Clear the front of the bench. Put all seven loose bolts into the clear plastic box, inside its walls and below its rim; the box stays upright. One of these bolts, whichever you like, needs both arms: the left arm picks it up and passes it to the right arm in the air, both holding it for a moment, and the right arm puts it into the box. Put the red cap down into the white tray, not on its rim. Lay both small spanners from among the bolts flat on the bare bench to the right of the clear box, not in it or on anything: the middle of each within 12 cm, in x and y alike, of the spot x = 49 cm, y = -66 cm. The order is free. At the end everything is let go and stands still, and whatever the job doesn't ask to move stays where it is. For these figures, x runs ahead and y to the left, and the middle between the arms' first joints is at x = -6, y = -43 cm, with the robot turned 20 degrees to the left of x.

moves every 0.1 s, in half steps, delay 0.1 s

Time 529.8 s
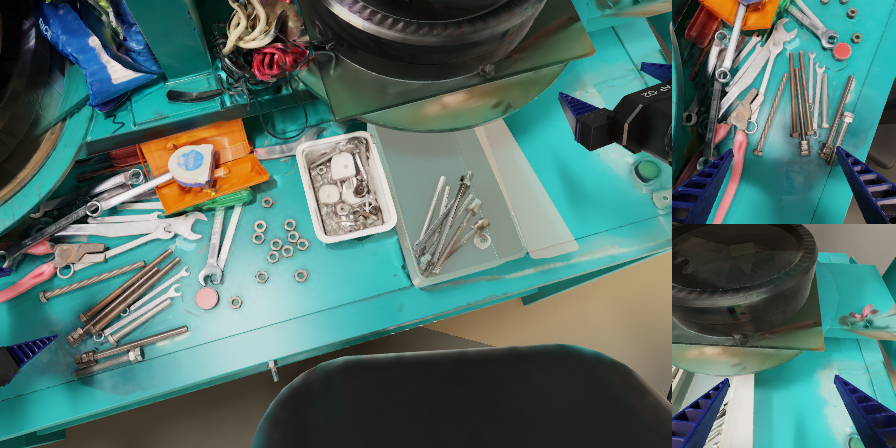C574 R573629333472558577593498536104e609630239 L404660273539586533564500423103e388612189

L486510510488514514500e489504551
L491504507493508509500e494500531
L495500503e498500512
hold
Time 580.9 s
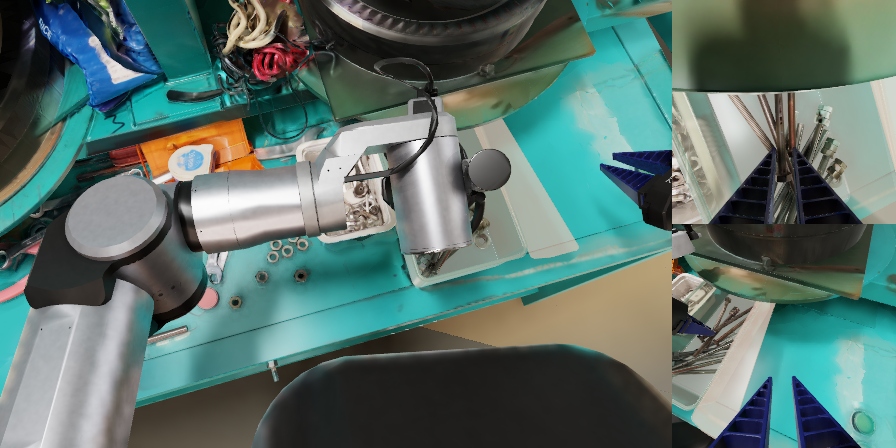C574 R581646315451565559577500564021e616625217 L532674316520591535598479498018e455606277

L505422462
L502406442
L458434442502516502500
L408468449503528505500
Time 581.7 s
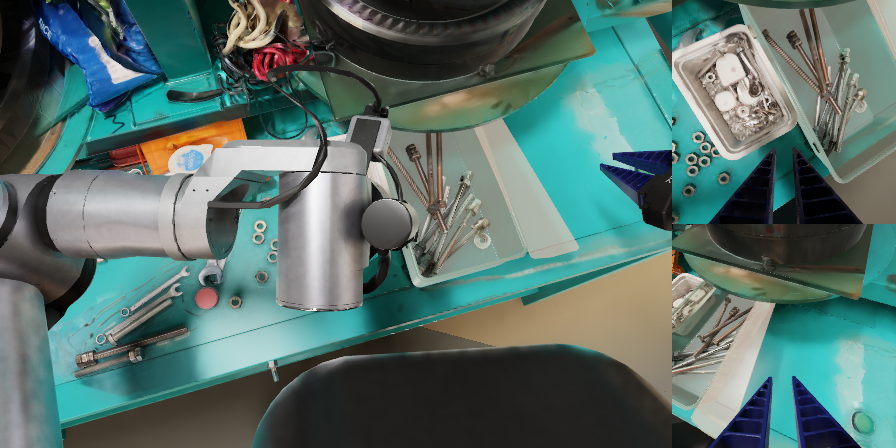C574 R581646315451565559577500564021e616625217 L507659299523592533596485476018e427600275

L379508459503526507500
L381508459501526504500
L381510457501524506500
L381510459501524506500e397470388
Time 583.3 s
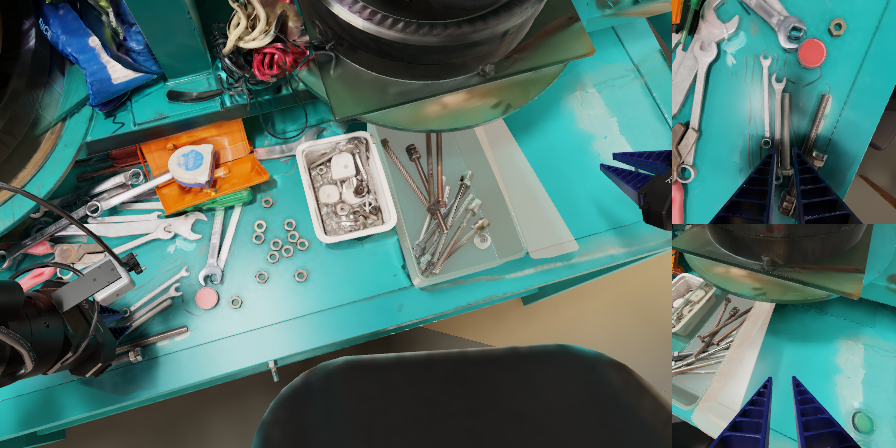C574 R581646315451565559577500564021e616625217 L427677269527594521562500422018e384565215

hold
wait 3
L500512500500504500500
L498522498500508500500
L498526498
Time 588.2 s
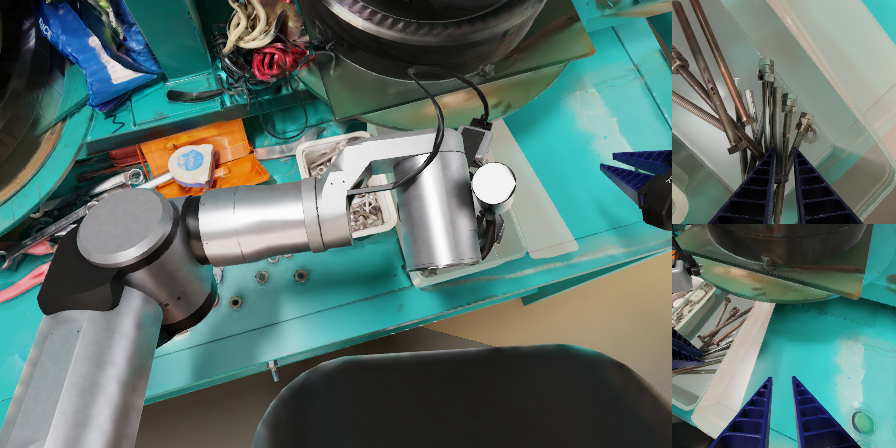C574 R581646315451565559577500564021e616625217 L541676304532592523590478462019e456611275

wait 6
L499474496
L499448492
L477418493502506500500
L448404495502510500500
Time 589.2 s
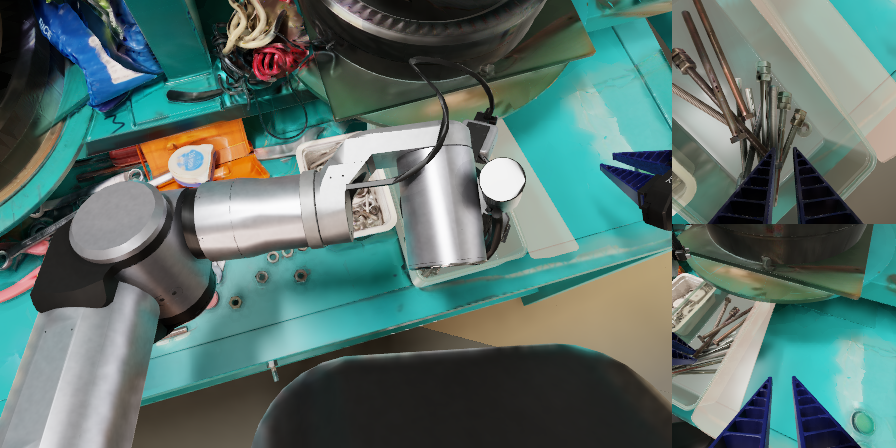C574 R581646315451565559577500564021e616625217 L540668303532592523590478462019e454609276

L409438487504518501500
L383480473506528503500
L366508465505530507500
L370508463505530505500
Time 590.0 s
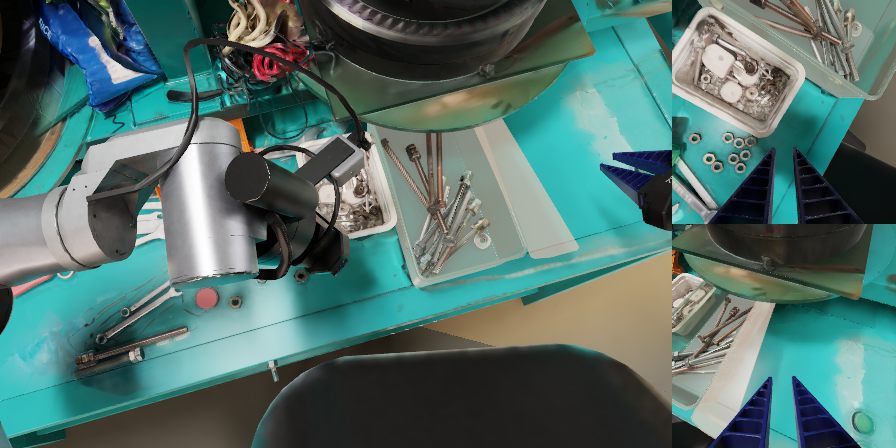C574 R581646315451565559577500564021e616625217 L492660293535592517570486430019e408603264

L371512456505528505500e400482393
L374514450503526505500
L374516446503528505500
L377516440503528505500
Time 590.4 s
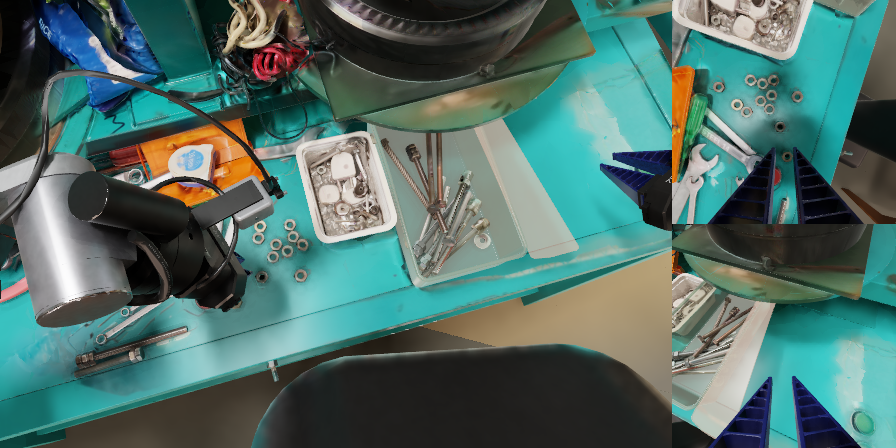C574 R581646315451565559577500564021e616625217 L463662282536593513550492414019e388592239

L380520433503528505500
L383522425505530507500
L384524419503528507500
L384526417501526506500
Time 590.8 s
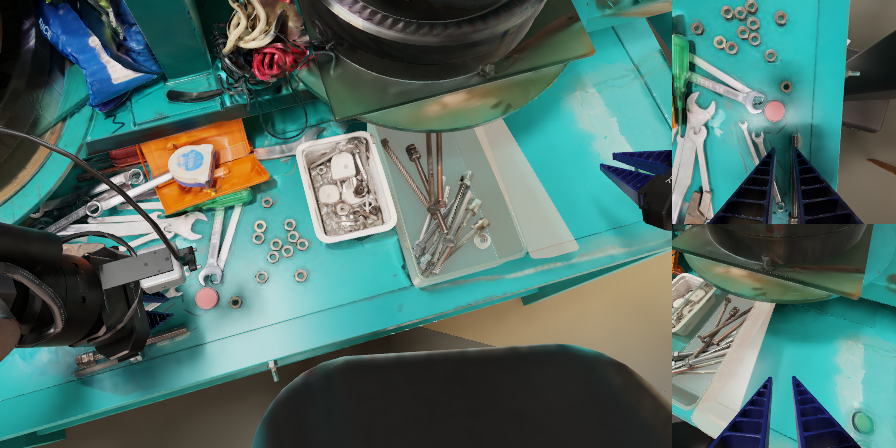C574 R581646315451565559577500564021e616625217 L440665268536593509529498404019e383569218

L399540429501520506500e532424474
L413554443501516506500e499500465
L454554469500506502500
L485552490
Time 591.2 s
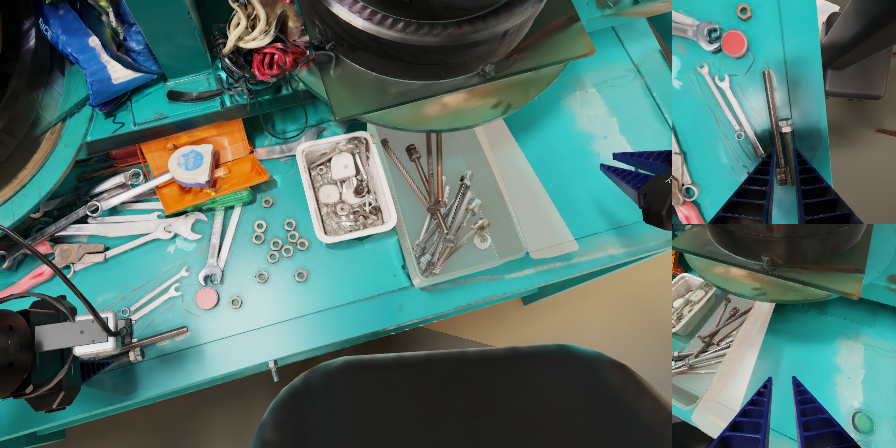C574 R581646315451565559577500564021e616625217 L425673258533594506518500402019e387557212

L495530495
L498508500
hold
hold
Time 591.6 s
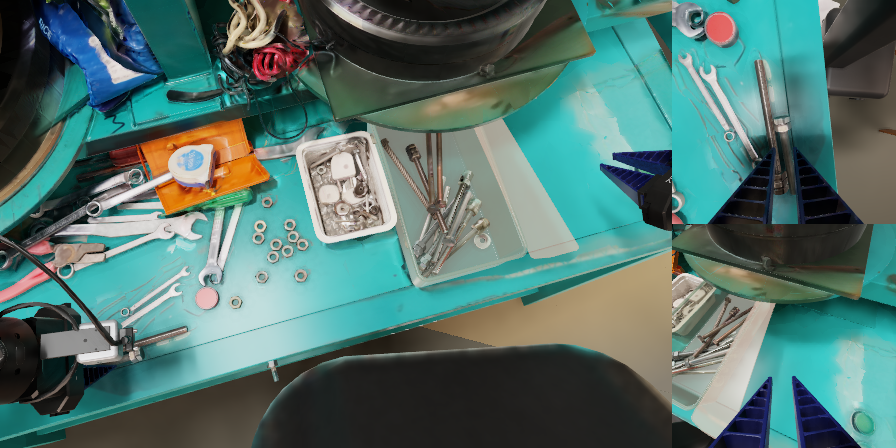C574 R581646315451565559577500564021e616625217 L424678257534594506518500402019e385562212

hold
hold
L496502497500498500500
L494502497500494500500
L495502495500492500500
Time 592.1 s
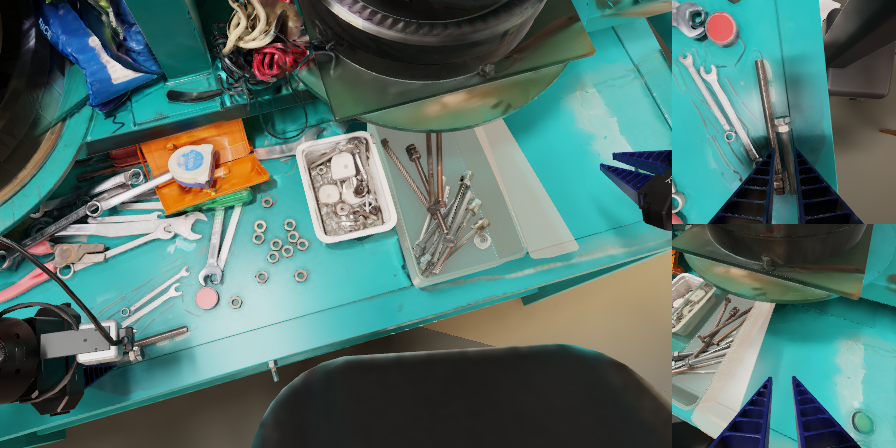C574 R581646315451565559577500564021e616625217 L423678257534594506518500402019e385562212

L495502493500490500500
L495502493498492500500
L497502493498494500500
L497504495500494500500
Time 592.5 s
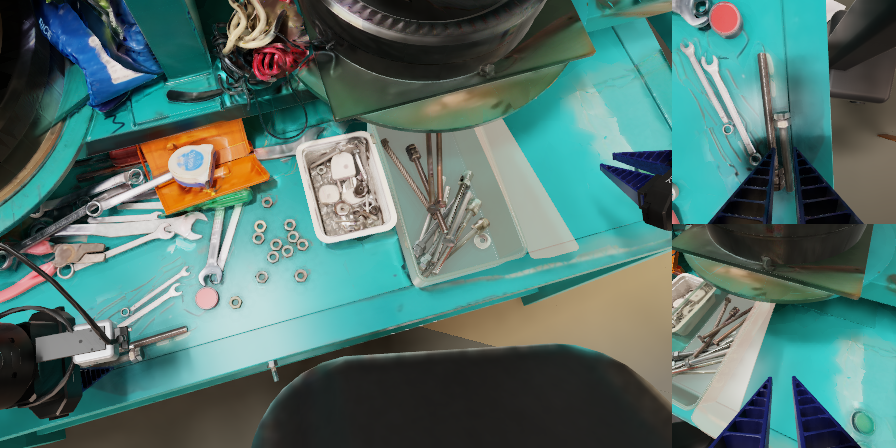C574 R581646315451565559577500564021e616625217 L422679256533594508524500403019e385561211

L495504495500494500500
L497504493500494500500
L497504493500492500500
L497506493498492500500
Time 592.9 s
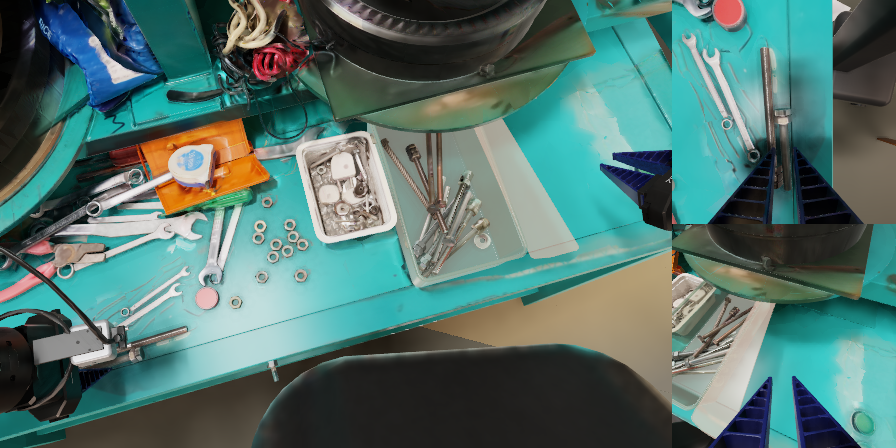C574 R581646315451565559577500564021e616625217 L422679256533594510528501404019e385561211

L497506495498494500500
L497506495500494500500
L497504495
L499504496
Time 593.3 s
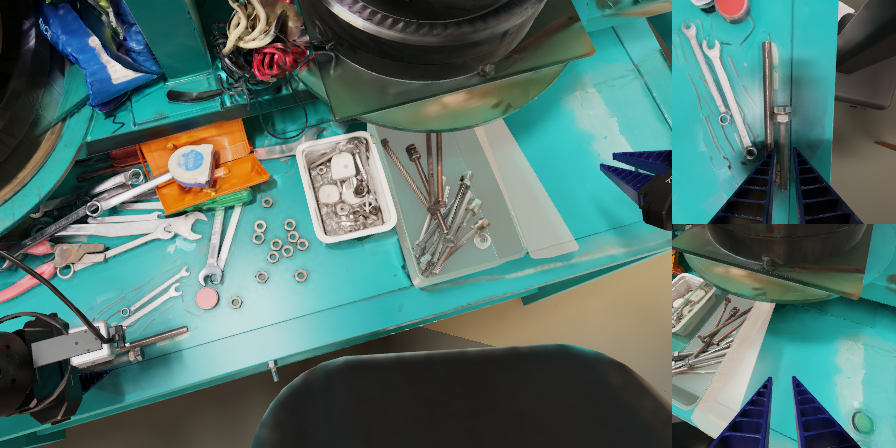C574 R581646315451565559577500564021e616625217 L421680255532594511532500405019e385561210

L500506498
L500508498
L500508498
L500506500
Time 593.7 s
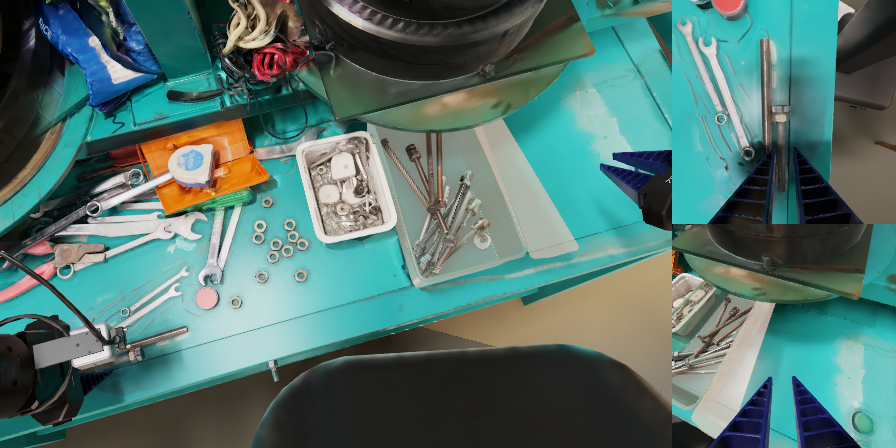C574 R581646315451565559577500564021e616625217 L421682255532594511532500405019e385561211

L500504500
L498506498
L500508498
L500508498
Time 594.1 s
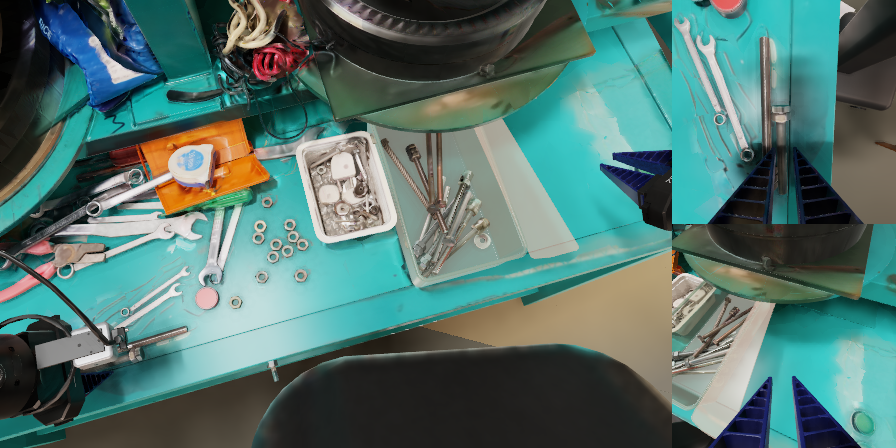C574 R581646315451565559577500564021e616625217 L421683255532594511532500405019e385562211

L500506500
L498506500
L500506500
L500508498
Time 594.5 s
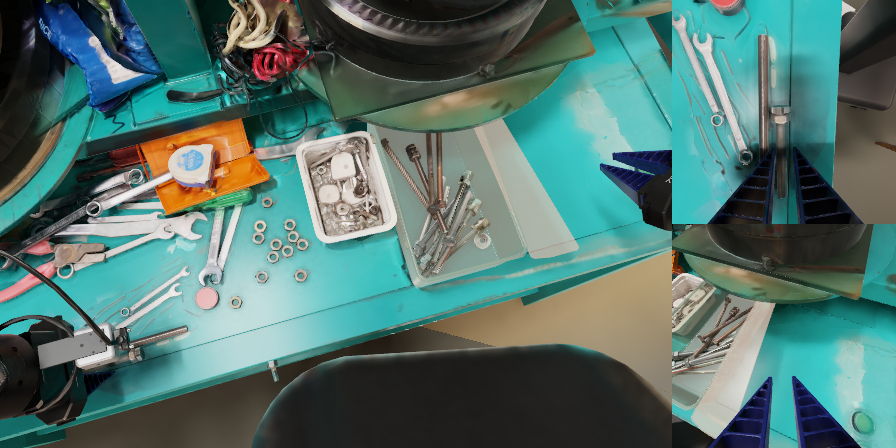C574 R581646315451565559577500564021e616625217 L421684255532594511532500405019e384563212

L500506498
hold
hold
hold
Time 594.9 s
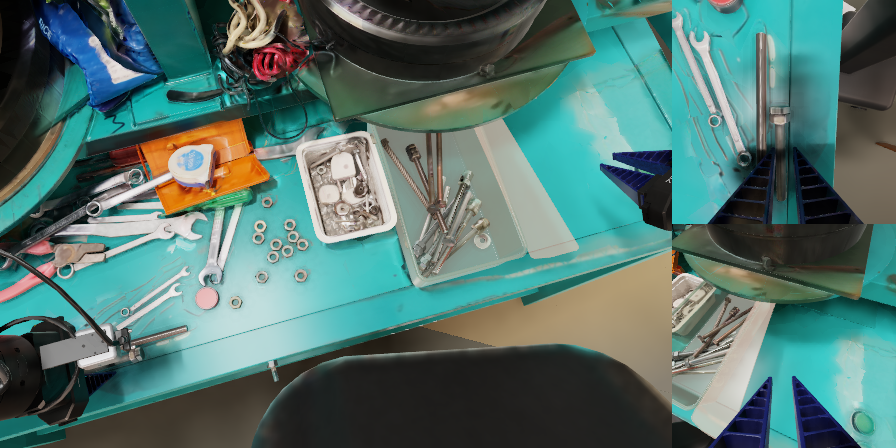C574 R581646315451565559577500564021e616625217 L421685255532594511532500405019e384564212

L500500500500498500480
L500500500500498500480
L500500500500500500491
L500500500500500500491
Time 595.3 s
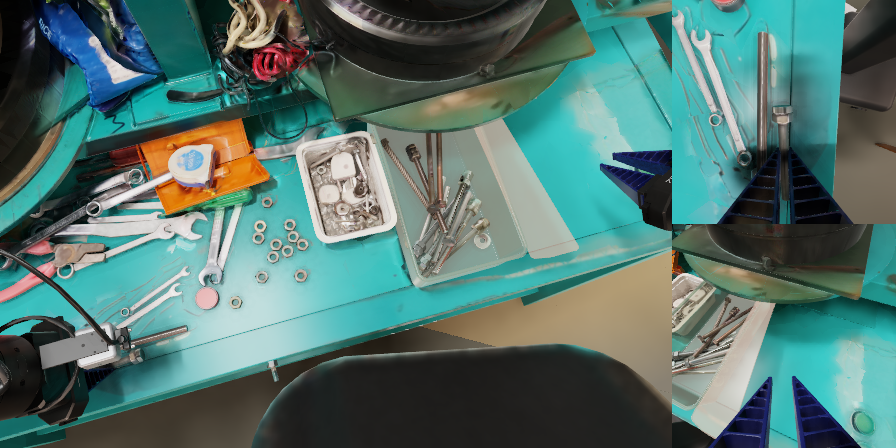C574 R581646315451565559577500564021e616625217 L421685255532594511533500406009e384563212

L500500498500500500491
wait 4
L500476500
L500452500
L517430521500496500491
L538420534500492498491
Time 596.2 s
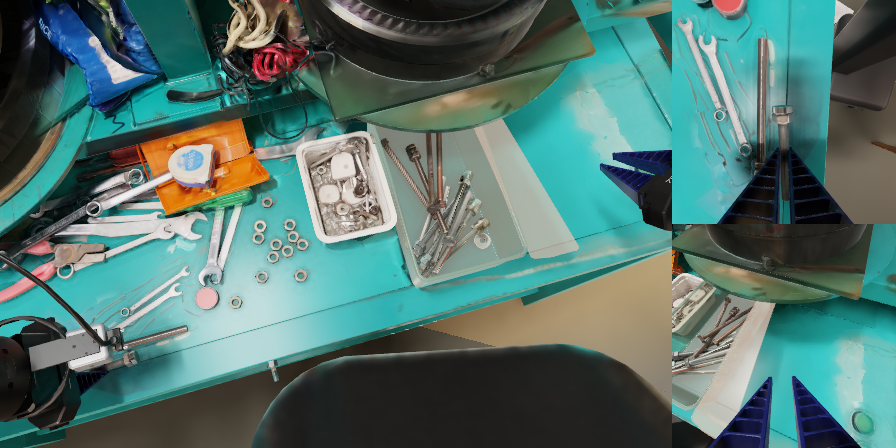C574 R581646315451565559577500564021e616625217 L422677255532594510535498406009e386560210

L572436561501486496491
L594460576499478496491
L609468584501480494491
L607470584501480496491
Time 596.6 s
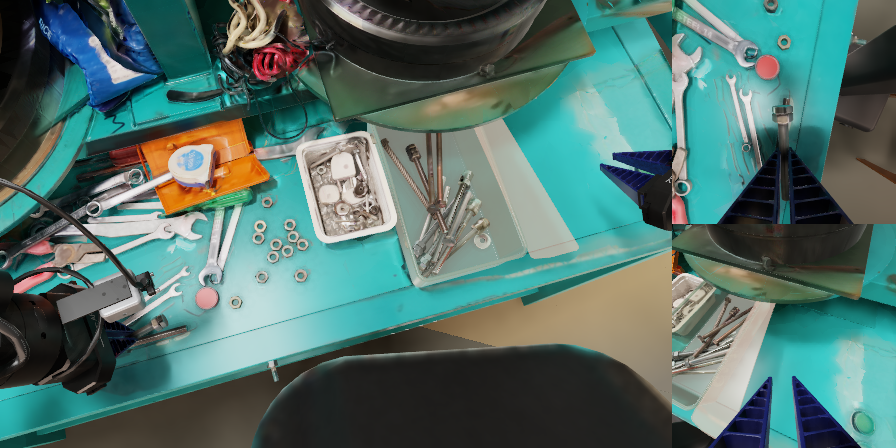C574 R581646315451565559577500564021e616625217 L436668266532594512548495412009e385563215

L610470580501478494491
L612470578501476494491
L613474571499476494491
L620476565499476494491
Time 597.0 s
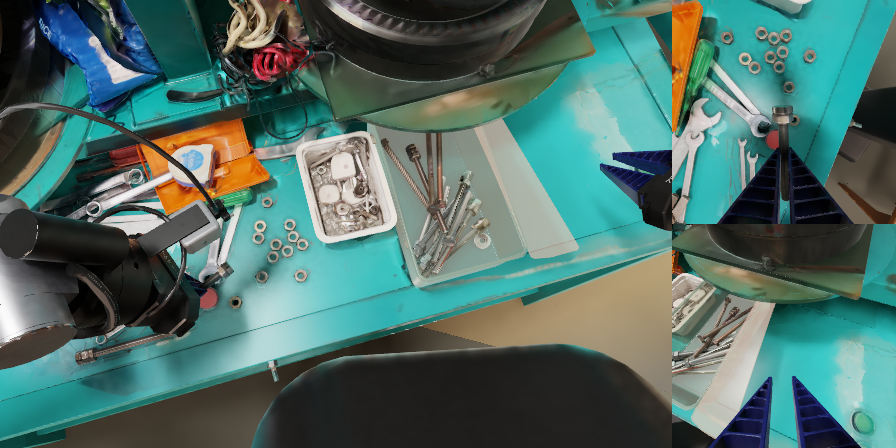C574 R581646315451565559577500564021e616625217 L458663280532593516563491423009e385582235

L621482558499476496491e574576622
L624484550499476496491e591566614
L628486540499476494491
L628488534499476494491
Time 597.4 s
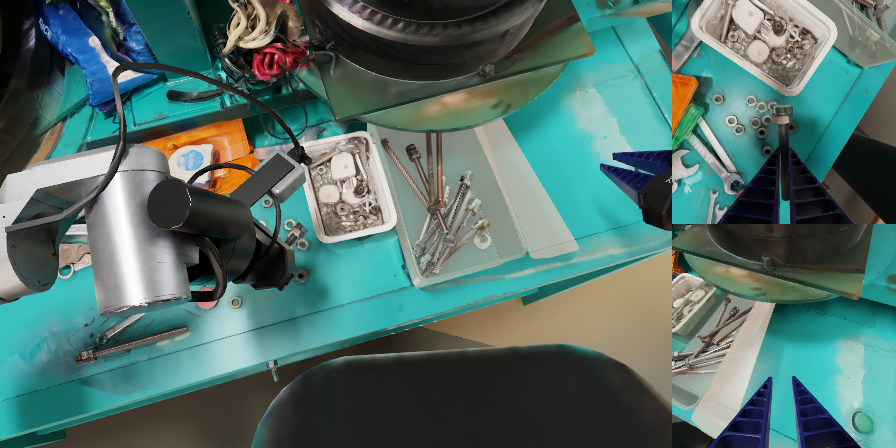C574 R581646315451565559577500564021e616625217 L487660292532592521578487439009e404598261

L627492528497476495491
L628494526497476495491
L628494526497476495491
L628494526497474495491e632518535
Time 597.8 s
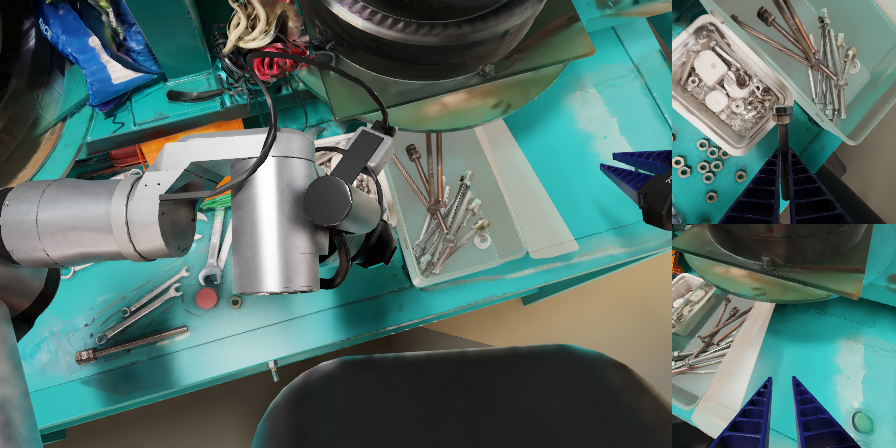C574 R581646315451565559577500564021e616625217 L513660296531592524587482455009e429602274

L628496526499474496491e634516521
L628498524497474495491
L602518522496478497491
L578538519498482498491
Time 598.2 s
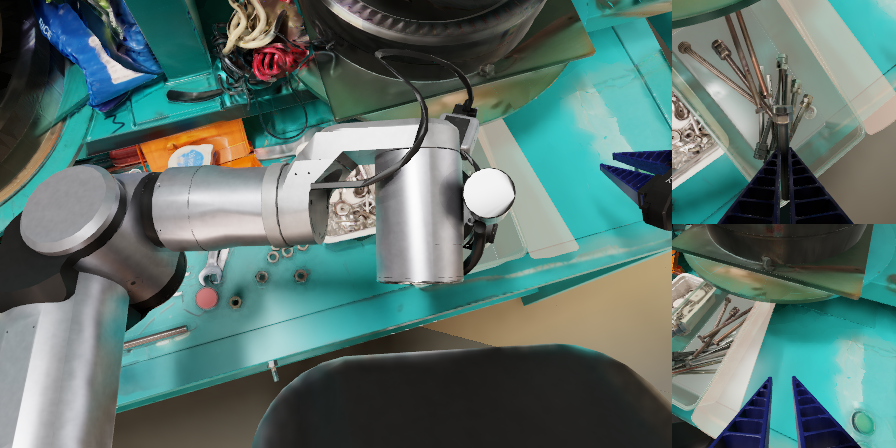C574 R581646315451565559577500564021e616625217 L536660300530592527593479470009e451605278

L549558513498490500491
L533566509
L515560508
L510548503e507506497
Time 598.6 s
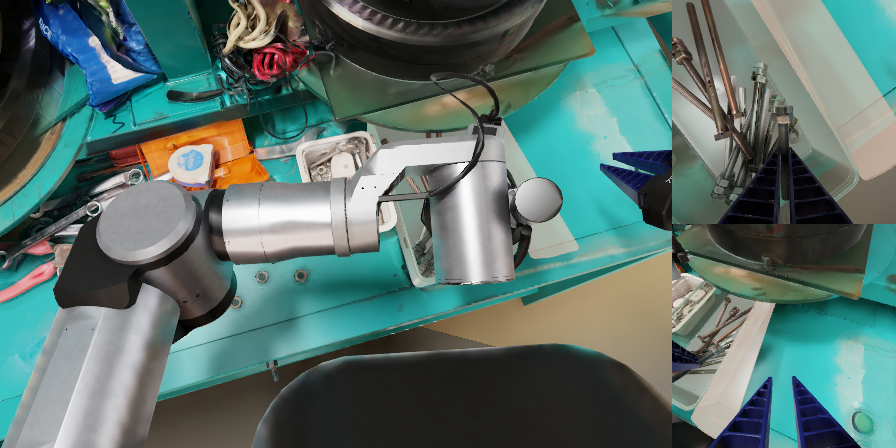C574 R581646315451565559577500564021e616625217 L546673303529592527594478476009e462608276

L504524503500500500514e502496502
L500506502502500500511
L502496502502500498508
hold
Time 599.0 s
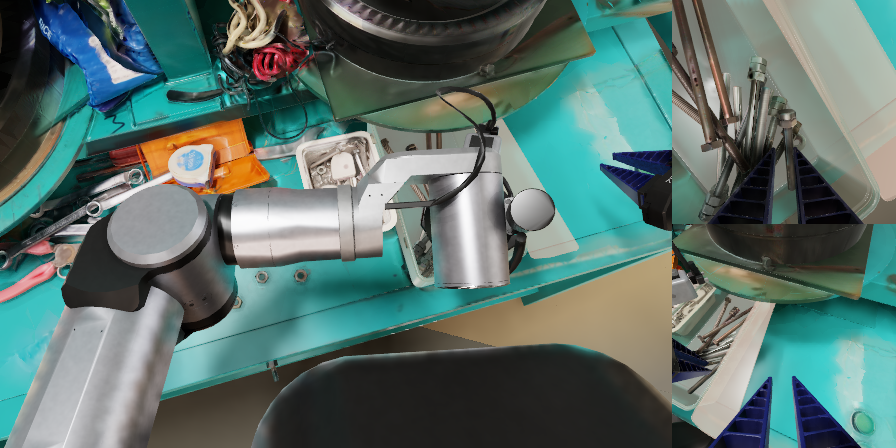C574 R581646315451565559577500564021e616625217 L546677303529592528594478475019e463609275

hold
hold
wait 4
L498476498
L497452492
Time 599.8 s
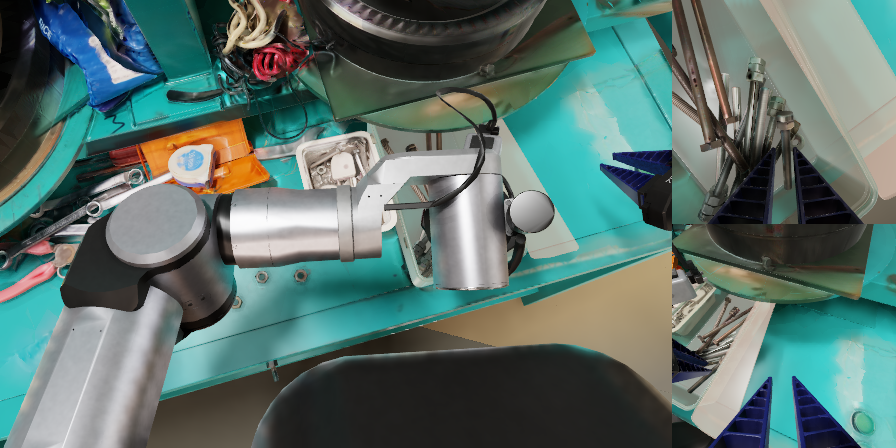C574 R581646315451565559577500564021e616625217 L546675303529592528594478476020e461608276

L475420488
L451404489
L415430488502514502500
L390466476503526505500
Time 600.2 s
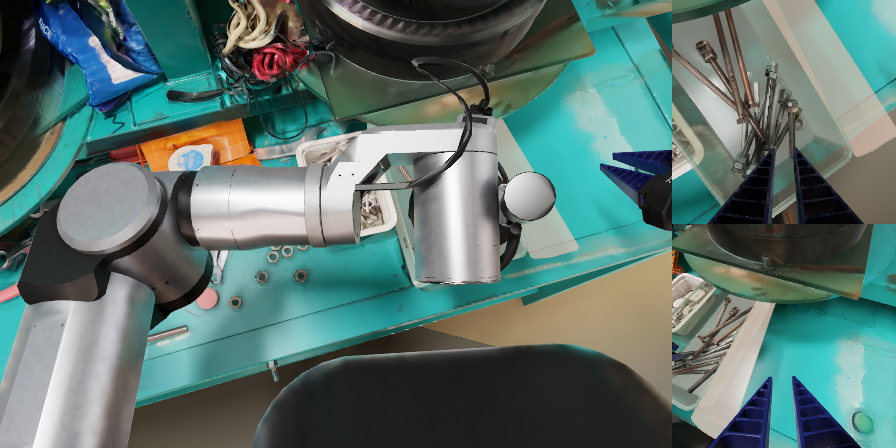C574 R581646315451565559577500564021e616625217 L538661301529592528594478474020e454603278

L375496472505528505500
L377504467505530505500
L375508466503530505500
L377506469503528505500
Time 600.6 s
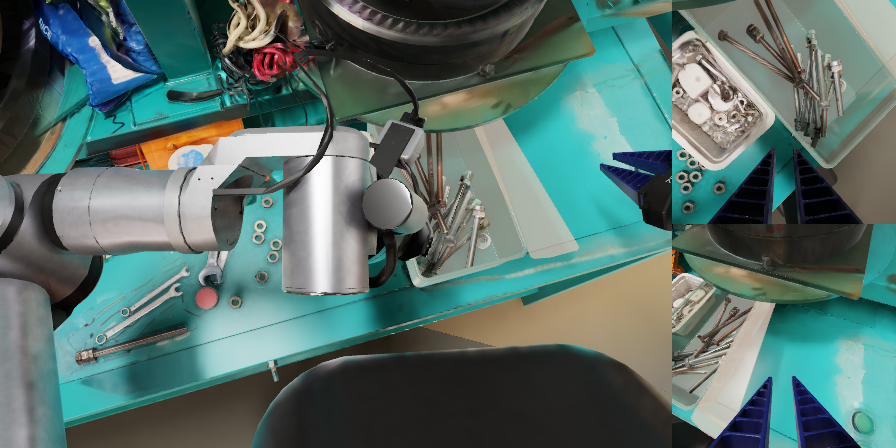C574 R581646315451565559577500564021e616625217 L509659296531592525586483452020e425601273

L375508468503526505500
L377508467501528504500
L376510464501528504500e390490408
L376510464503526505500e400482395
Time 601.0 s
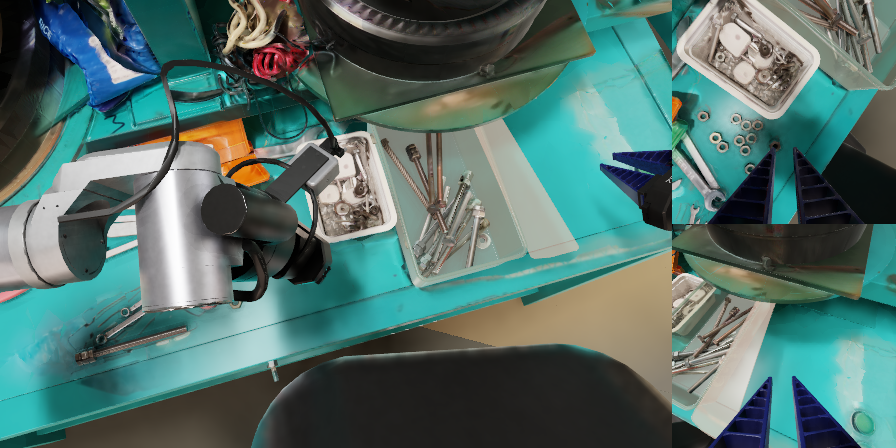C574 R581646315451565559577500564021e616625217 L486660291533592521576487437020e403597261

L379514457503526505500
L381514455503526505500
L382516447503526505500
L383516443503526507500
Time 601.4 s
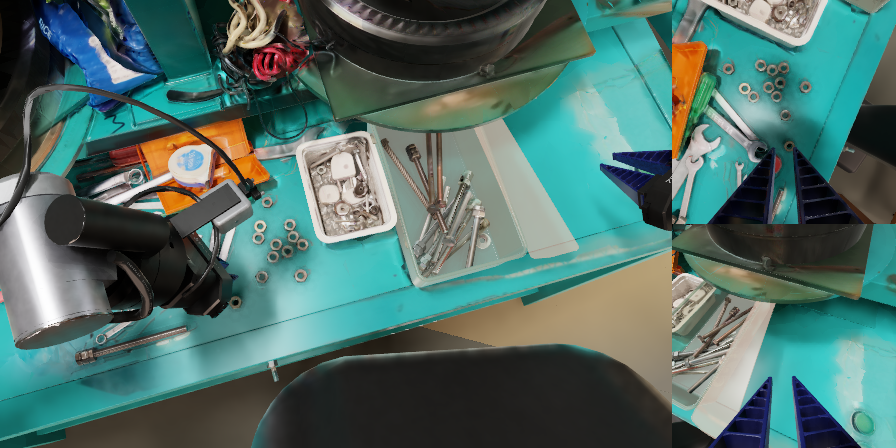C574 R581646315451565559577500564021e616625217 L461662283534592518562492422020e386587237

L386520435503526507500
L386520433503526507500
L387524427501526506500
L387524429501524506500
